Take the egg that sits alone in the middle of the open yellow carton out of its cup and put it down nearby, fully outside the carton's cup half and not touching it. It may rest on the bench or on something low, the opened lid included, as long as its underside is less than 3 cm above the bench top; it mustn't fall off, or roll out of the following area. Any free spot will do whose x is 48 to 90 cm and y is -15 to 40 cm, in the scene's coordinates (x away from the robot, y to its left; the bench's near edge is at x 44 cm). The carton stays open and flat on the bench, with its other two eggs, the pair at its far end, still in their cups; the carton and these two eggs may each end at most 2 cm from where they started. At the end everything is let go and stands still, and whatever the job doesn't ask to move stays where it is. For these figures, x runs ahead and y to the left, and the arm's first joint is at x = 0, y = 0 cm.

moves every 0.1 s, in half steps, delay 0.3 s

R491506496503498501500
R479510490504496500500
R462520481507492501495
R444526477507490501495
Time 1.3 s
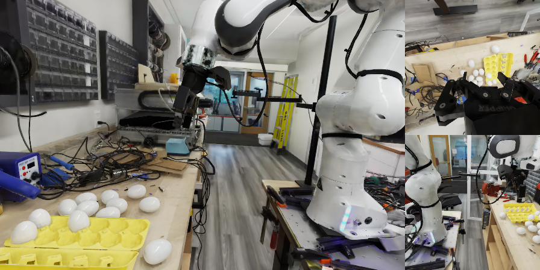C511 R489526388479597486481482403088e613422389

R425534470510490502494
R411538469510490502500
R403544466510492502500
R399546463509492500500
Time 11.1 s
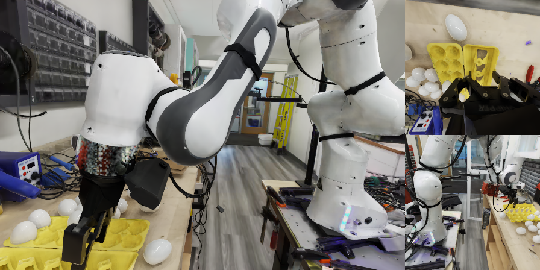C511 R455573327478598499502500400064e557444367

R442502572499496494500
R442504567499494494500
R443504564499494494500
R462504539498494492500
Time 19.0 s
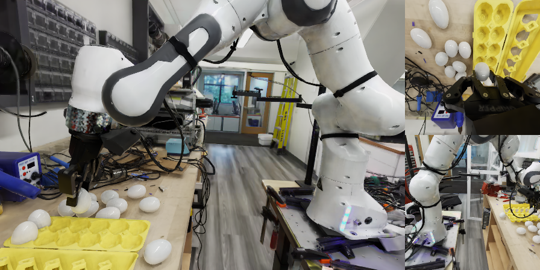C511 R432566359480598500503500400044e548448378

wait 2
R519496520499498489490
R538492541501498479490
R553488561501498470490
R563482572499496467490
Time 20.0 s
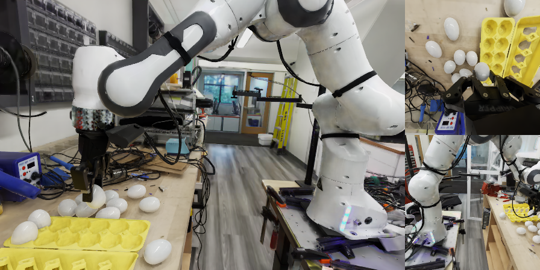C511 R440566369497600501501501400044e548448381

R573488571496494466490
R571492572496494466490
R570498573496494466490
R567504572496494466490
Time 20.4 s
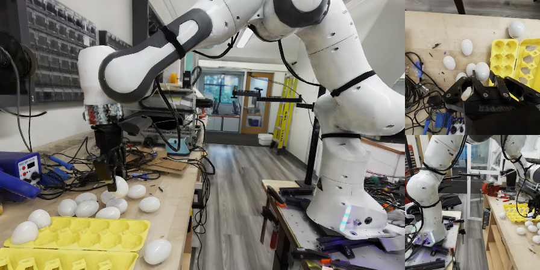C511 R450565380515599502501502400044e549447384

R564514571496494466490
R563522572496494466490
R557534570498494465490
R555542569498494465490
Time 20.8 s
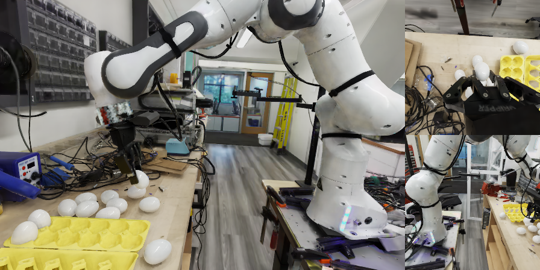C511 R461565391532595502502502400044e547449387

R534534550499494476490
R524540544497494486490
R521542537499494494490
R522540536498494496490
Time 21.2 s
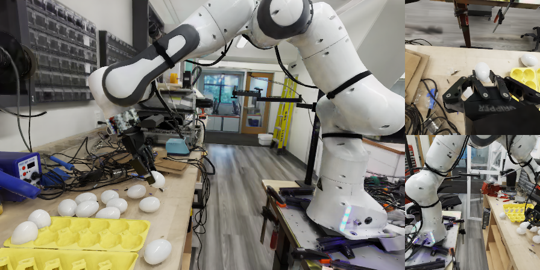C511 R471570400548588501501501400044e544453390

R515528530499494498490
R513530525498494501490
R508530521499492503490
R507532519500492504490
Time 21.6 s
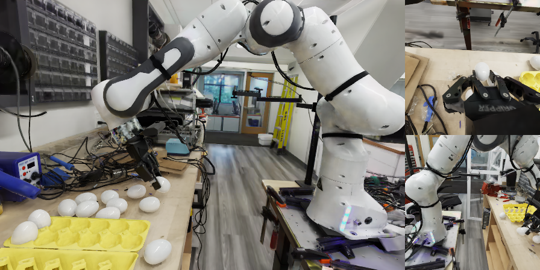C511 R473576403551586501501500400044e541456391

R506532517500492504490
R508530516499494503490
R508528516499494503490
R506528517497494504490
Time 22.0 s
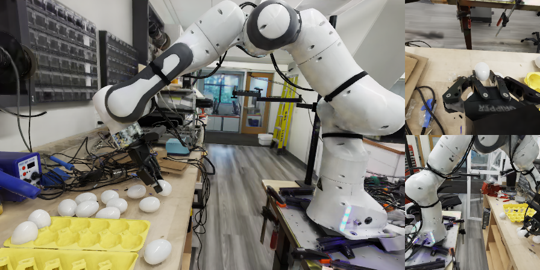C511 R474579404552586501501501400044e540458392

R506526517498494505490
R506520517498494505490
R505514515497494504490
R506510513497494504490
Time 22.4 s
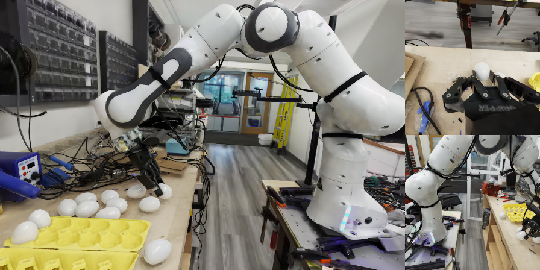C511 R474582404552586501501501400044e539459392

R504508513499494503490
R504506512499494503490
R504506512499494503515
R505506511499494503515
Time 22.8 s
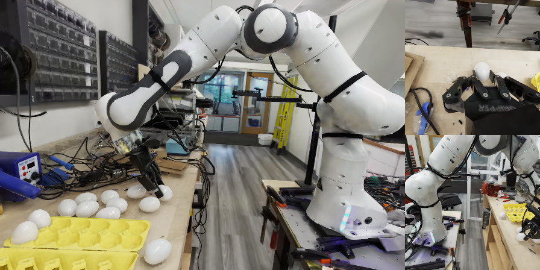C511 R474583405552586501501501400044e539459392

R505504506499496503515
R505500502499498503508
R504496498
R502492495
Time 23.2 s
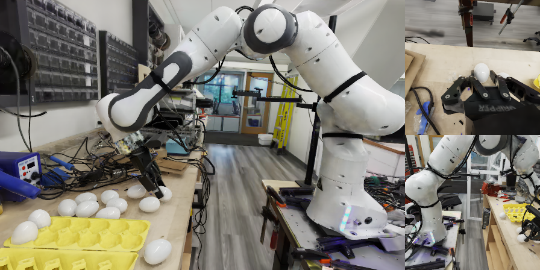C511 R474585407551586502503501400059e539459392

R502492495
R501492497
R502496499
hold
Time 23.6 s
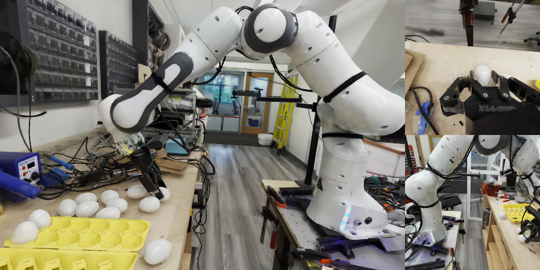C511 R475585406550587502504500400058e540459393

hold
hold
hold
hold
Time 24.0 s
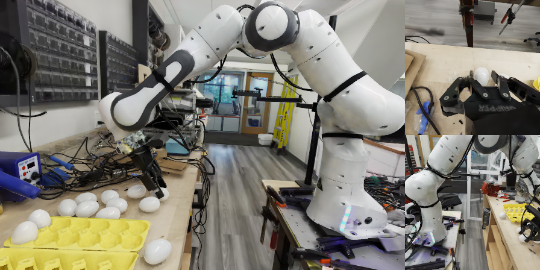C511 R475584406550587502504500400058e540458393

hold
hold
R493488499
R488474499
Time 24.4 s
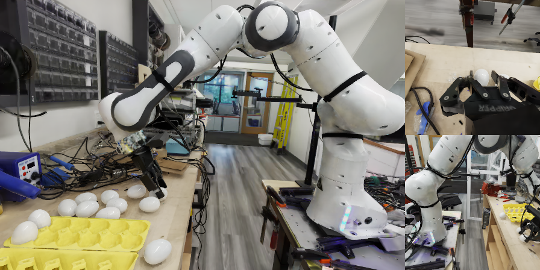C511 R475584406550587502504500400058e540458393

R479446499
R475420499
R475392499500500496530
R477376498500500496530
R481378498500500496527
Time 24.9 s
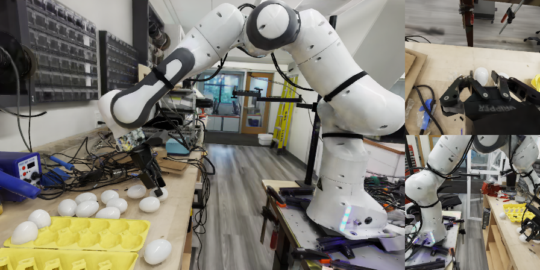C511 R473580406548587502504500400058e541456393

R486386498500500496517
R492422497499500494507
R496456497499498494500
R501484497499498494500
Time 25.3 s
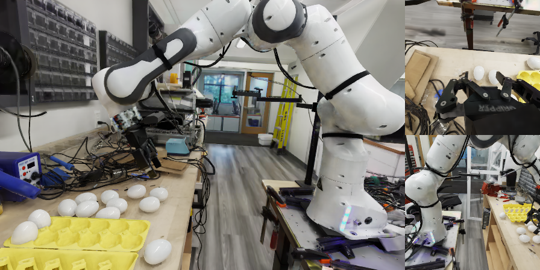C511 R469563406548588502503500400089e544453392

R504496498499498494500
R504496498499498494500
R504496498499498494500
hold
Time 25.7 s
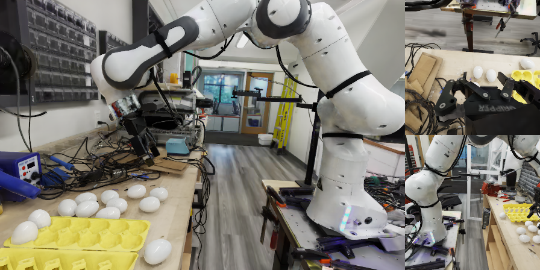C511 R469558406548588502503501400088e546451392

R495498498
R493500499
R494502501
R496502500
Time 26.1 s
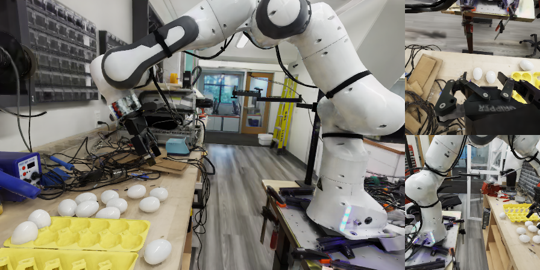C511 R470557406550587502504500400088e545451392

hold
hold
hold
hold
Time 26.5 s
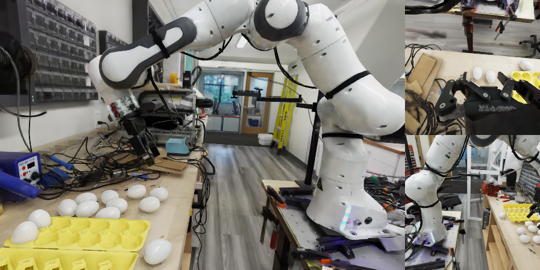C511 R469557406550586502504500400088e544452392

hold
hold
hold
hold
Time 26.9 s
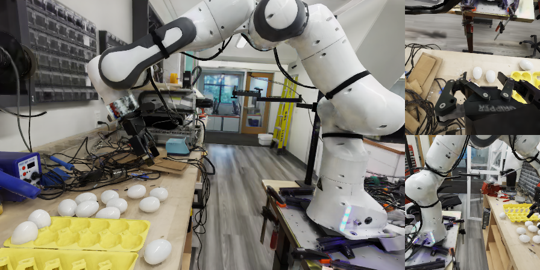C511 R469557406550587502504500400088e544452392

hold
hold
hold
hold
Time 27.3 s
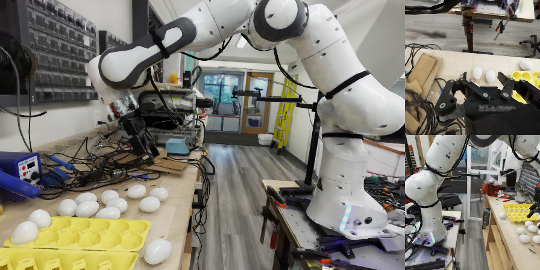C511 R469557406550587502504500400088e544452392

hold
hold
hold
hold
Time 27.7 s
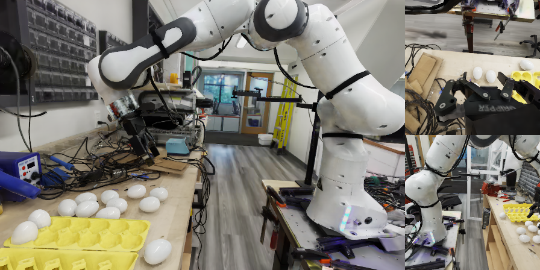C511 R469557406550586502504500400088e544452392

done
